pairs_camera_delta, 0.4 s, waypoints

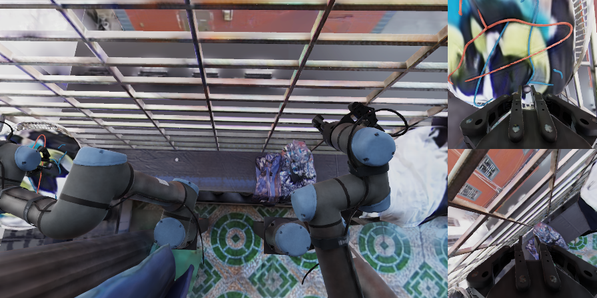R 319 -67 814, 2 -21 98, 74 66 13, 30. L -766 70 1083, 2 26 97, 36 -90 23, 22. Camera 1200, -3 -26 -96

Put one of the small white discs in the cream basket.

R: position x=+0 y=+0 z=+0 grip=-1 | L: position x=-33 y=+21 z=-3 rotation rx=-0.1 ry=-1.1 rz=-3.9 grip=-22
